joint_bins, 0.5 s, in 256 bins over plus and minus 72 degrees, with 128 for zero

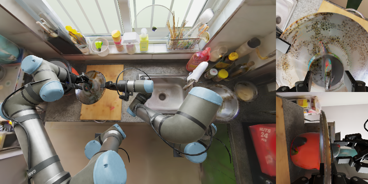R joints -35 -121 -112 41 121 -96, 395 264 275, 3 99 -16, 1 16 99, 14. L joints -53 -76 -106 -94 78 188, 396 372 295, 0 -23 -97, -49 85 -20, 60. Camera 177 4 998, 24 4 -97, 1 -100 -4

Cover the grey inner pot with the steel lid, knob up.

128 128 128 128 128 128 0 128 128 128 128 128 128 59
